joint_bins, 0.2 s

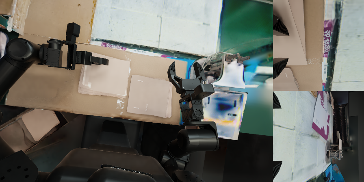R joints 2 -8 -9 -156 -19 78 4, 472 -216 196, 93 18 -31, 19 -98 -2, 94. L joints -40 56 -43 -99 144 55 43, 419 120 51, 13 -67 -73, -1 -74 68, 46. Camera 292 49 808, 3 -15 -99, 18 -97 15

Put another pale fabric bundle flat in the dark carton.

128 128 128 128 128 128 128 255 102 98 117 167 121 141 132 124
